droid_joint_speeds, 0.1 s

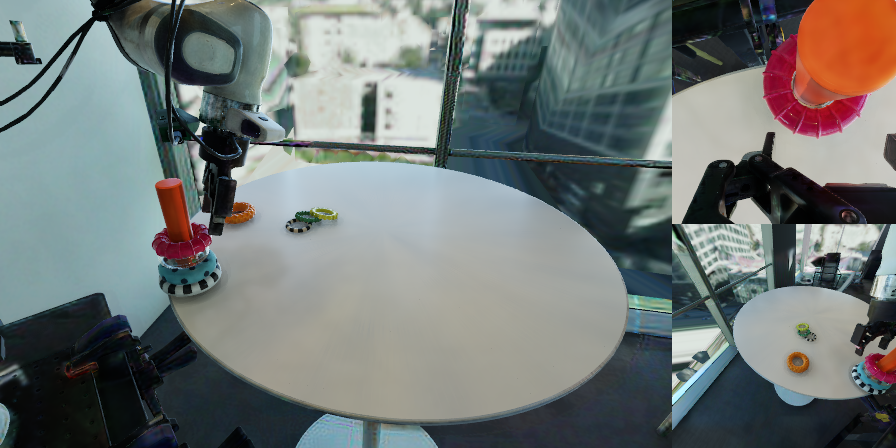R joints 4 3 10 -140 9 126 22, 384 129 104, -32 6 -95, 23 97 -1, 88. Camera 213 -453 415, 54 69 -48, 79 -61 0

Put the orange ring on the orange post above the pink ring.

[0.10, 0.34, 0.03, 0.41, 0.01, -0.05, 0.21, 0.00]
